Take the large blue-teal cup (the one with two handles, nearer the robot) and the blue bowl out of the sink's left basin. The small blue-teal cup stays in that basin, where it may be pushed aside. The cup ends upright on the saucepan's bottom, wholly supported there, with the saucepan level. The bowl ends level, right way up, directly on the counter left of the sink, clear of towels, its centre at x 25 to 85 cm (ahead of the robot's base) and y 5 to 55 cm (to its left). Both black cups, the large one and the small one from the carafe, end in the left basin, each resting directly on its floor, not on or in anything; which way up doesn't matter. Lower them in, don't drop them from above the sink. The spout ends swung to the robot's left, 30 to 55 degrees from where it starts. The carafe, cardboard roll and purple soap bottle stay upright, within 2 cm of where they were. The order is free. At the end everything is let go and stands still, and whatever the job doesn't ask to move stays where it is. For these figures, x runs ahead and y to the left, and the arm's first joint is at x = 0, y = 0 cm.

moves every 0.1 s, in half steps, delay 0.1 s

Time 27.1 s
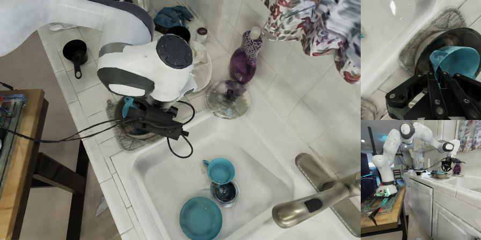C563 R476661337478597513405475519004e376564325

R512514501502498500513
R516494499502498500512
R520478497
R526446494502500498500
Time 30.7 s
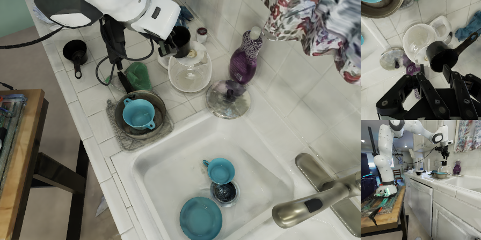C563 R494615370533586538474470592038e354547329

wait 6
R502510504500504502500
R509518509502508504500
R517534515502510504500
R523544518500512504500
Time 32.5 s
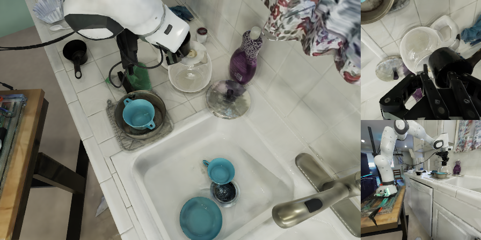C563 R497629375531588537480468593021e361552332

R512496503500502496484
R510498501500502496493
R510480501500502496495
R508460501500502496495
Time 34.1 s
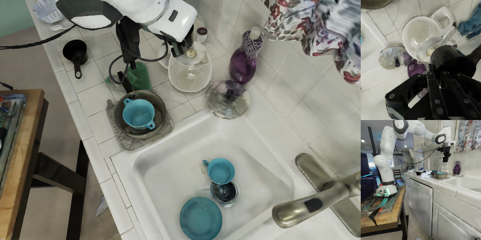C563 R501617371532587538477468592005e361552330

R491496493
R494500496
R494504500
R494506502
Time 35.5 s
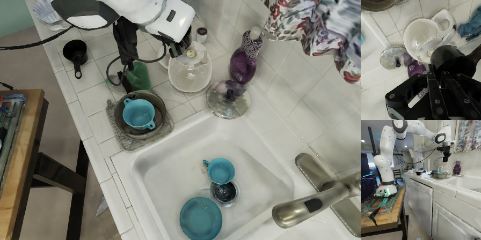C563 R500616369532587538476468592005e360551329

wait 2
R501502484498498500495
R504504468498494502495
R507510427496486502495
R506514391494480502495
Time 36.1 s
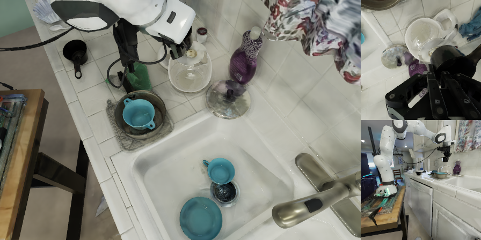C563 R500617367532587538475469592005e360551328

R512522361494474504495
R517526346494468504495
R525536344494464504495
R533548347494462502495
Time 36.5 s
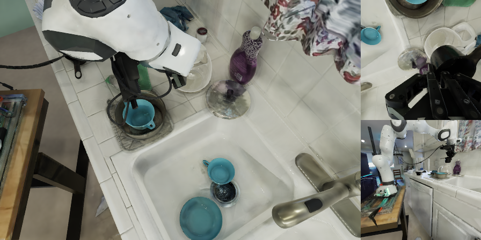C563 R499620345527589537465474590005e362552323

R538568357494462502495
R540582365492462503495
R541602379492460501495
R542616387490460501495
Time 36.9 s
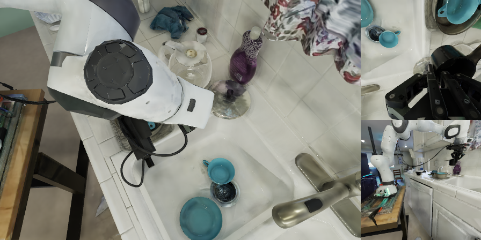C563 R501629321520591536450478584005e369558315

R541632399490462501495
R538644409488462501495
R535658425488464499495
R532666440488466499495
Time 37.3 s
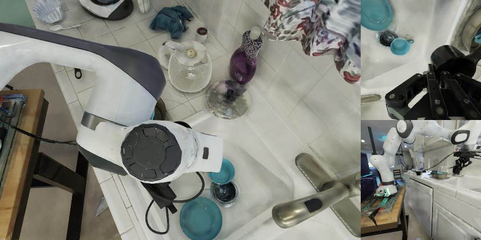C563 R504648305515592535436482574005e378569309

R531676462490470497495
R534680477490474495495
R540682505491480493495
R544682527493484490495
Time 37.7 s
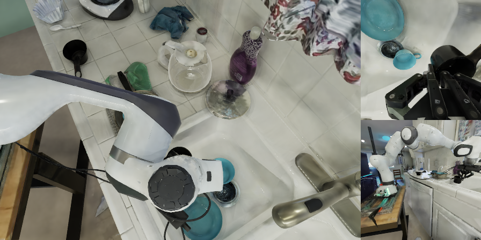C563 R506674299511594533426485566005e386581306

R547674539495490490495
R547668545495492490495
R541646535497494492495
R536626523498496494495
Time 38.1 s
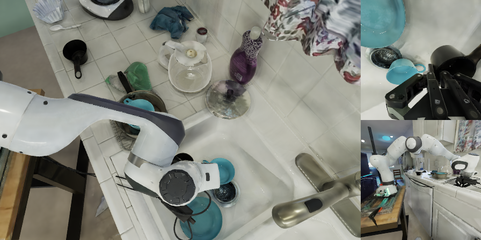C563 R509700304513594532423489562005e391594306

R531594510498498494495
R526570502
R524540500
R522522502
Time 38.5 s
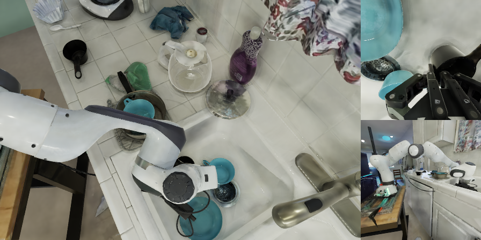C563 R511713306514594532422490562005e394603307

R518514505
R514514505
R513514507
R511516507
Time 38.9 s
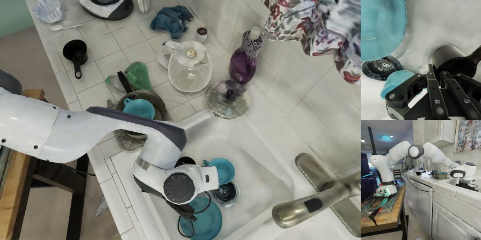C563 R512714306515594532422491563005e395605307

R508514505
R504514506
R502514506
R500514506
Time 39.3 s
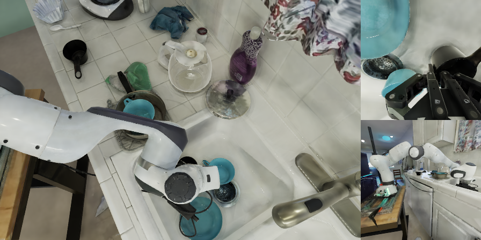C563 R513714306516594532422492562005e395606307

R500514504
R498514504
R496514504
R494514502
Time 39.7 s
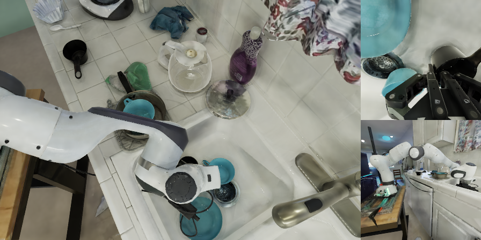C563 R514714306516593532422492562005e395607307

R494514502
R494514502
R494514502
R494518502
R494524502
R494524502
R494524502
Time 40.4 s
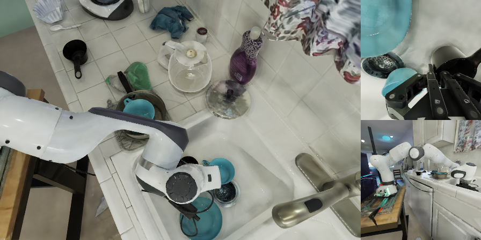C563 R514714306516593532422492562005e395608307

R492526503498498502517
R492526503498498502517
R490508497498498502516
R493476486498500500507
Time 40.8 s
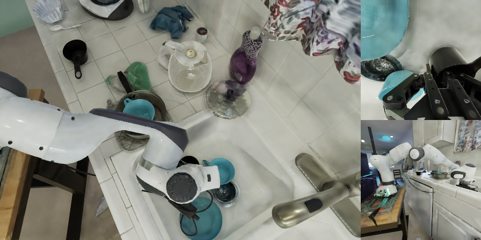C563 R513717307514593532421491561019e395609307

R498432472496502500500
R495402464496504500500
R489382457489516509516
R479372453481528519516
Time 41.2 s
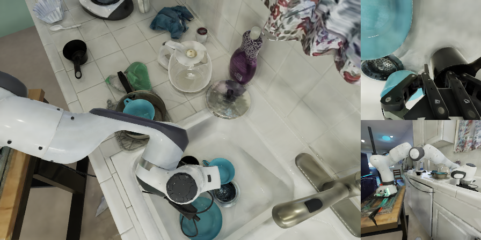C563 R514714305515594531421493561023e395608307

R469384434472544526514
R466398420464554527500
R463432406465556521500
R461462399467554514500
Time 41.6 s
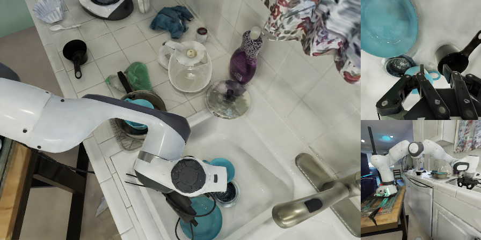C563 R514701296512598517434495575039e394601310

R457488407475546510500
R460500417480538503500
R470506444488526501500
R477510466492518501500
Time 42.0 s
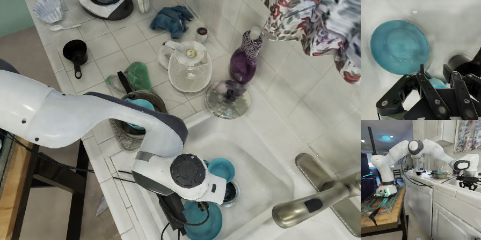C563 R511701285509600503449502586039e394599312

R483500481496514500500
R489492485496512500500
R491486487496510500500
R491482487496508498500
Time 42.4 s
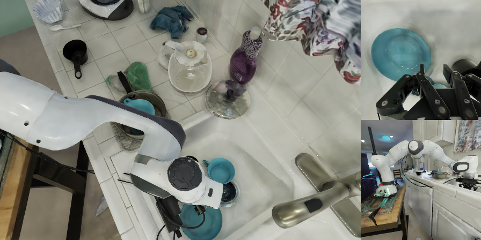C563 R509704283509600502451503587039e394599312

R493482484496508498500
R491482485496508498500
R489482487498508500500
R487482493
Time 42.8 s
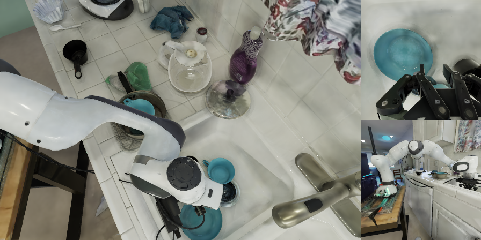C563 R510704282510600500453505588039e394599312

R490484499
R492488503
R496496504
hold
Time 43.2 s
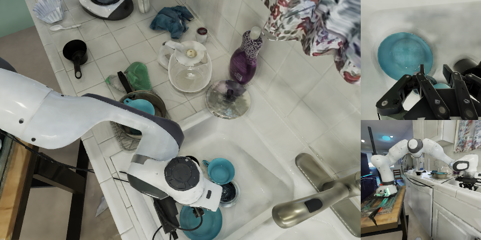C563 R508702281509600500455505589039e393597312

R500504500
R502506498
R504504498
R504502498
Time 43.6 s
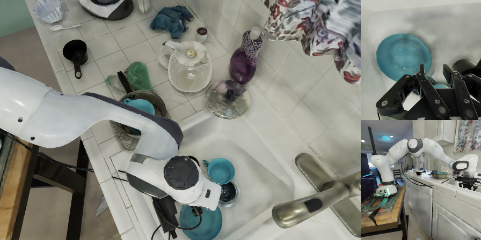C563 R508702282509600500455504589039e393596312

R504502498
R504502498
R504502498
R504502500
R504502500
R504502498
R504502500
R504502500
R504502500
R508520497
R510540495
R512566493
R516586493
R516584497
R518572499
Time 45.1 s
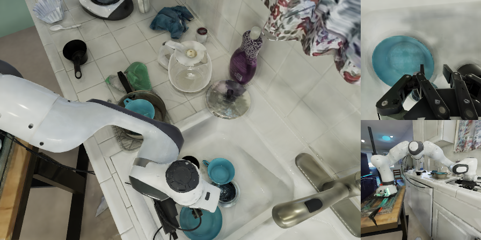C563 R508710281508600499455505589039e395602311

R518546503502500498462
R518522505502500498462
R516504505502502498465
R512498503504502498474
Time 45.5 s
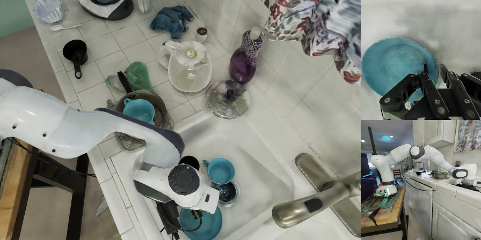C563 R509718280508600498454506589021e396609311

R506496504504502498484
R498506502504502500486
R492494505504502502487
R492478505504502502487
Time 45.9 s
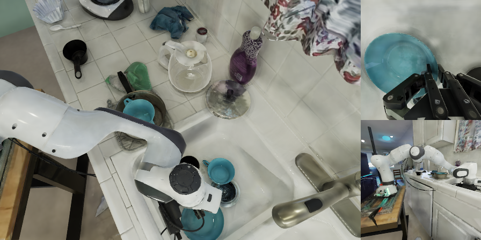C563 R511716280510599498454507589013e396609310

R492450507502502502487
R490426507
R485404509504500504488
R477392514504500506491
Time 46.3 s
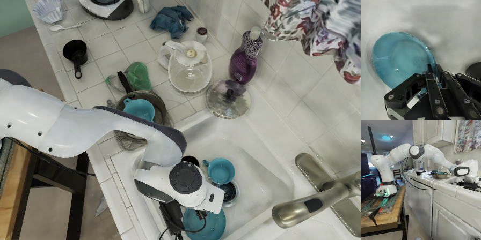C563 R513710279512599497455508589007e395607310

R471406518505500508495
R467422518503498508500
R469448518502498506500
R471468518
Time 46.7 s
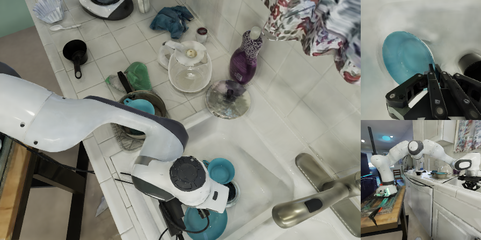C563 R513698279512599498455507589003e394600310

R473482516
R475486516
R479486514
R481486513
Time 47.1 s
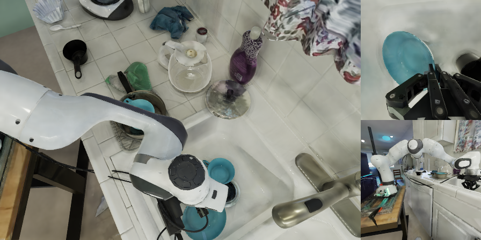C563 R512697280511599498455506589003e393597311

R483490509
R484500503
R490506499
R496508496
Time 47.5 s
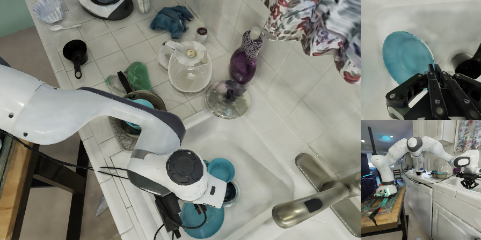C563 R510694282510600499455505589003e393594312

R502506496
R504502498
R506500498
R506500498
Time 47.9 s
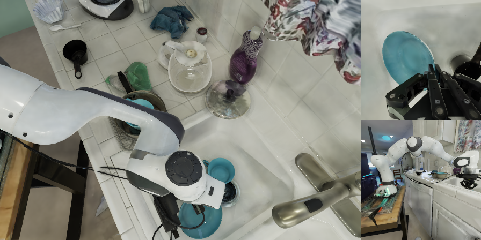C563 R509695282509600499455505589003e392593312

R506500498
R506500498
R506500498
R506500498
R506500498
R506500498
R506502498
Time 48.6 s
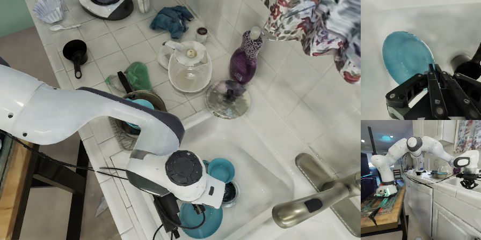C563 R509695282509600499454505589003e392593312

R504504498
R504504498
R502506498
R502506500
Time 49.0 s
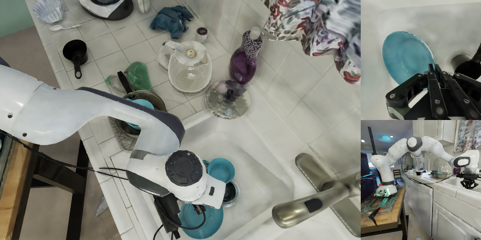C563 R510694281510600499454505589003e392594312

R502504500
hold
hold
hold
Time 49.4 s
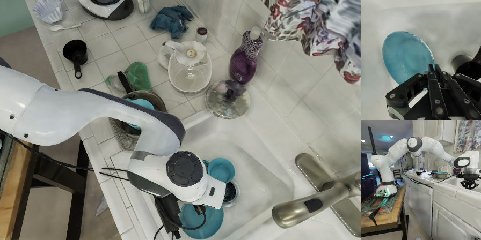C563 R510695281510600499454505589003e393594312

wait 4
R493486509500498500497
R487474517500496498497
R471438538498488494497
R452404560495482490497
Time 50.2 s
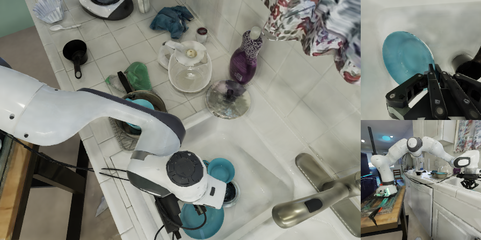C563 R510694281510599499453506588003e392593312

R432372583495476486497
R411352599493472484497
R391348606493470484497
R380350609493470486497
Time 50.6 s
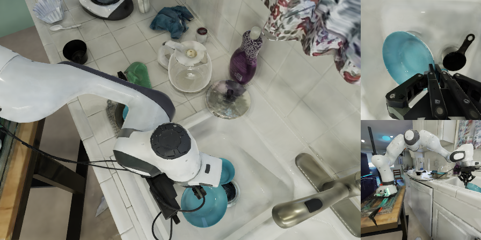C563 R508678291517598497444512582003e385578317

R372358610493470486497
R370366610491470485497
R370374612491468485497
R370380614491468485497
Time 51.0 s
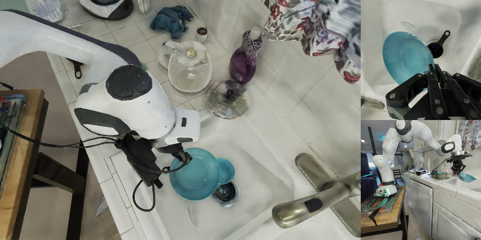C563 R498656306524597496434520573003e369558322

R368386618491468483497
R370390618491470483497
R366400622493470482497
R367406626493472482497
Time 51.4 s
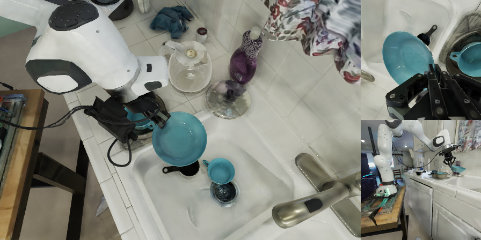C563 R485638322532595495425528559003e350545324

R365418630493474482497
R365426634493474482497
R363440636493474484497
R364448638493474484497
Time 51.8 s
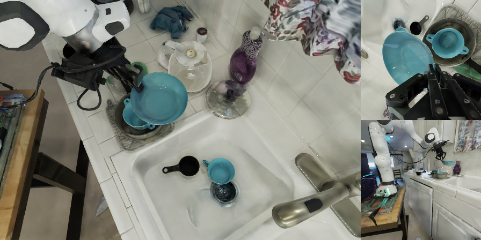C563 R470625342539592496419536546003e331539323

R364458638491474487497
R364466638491476487497
R365474636491478489497
R365482636491478489497
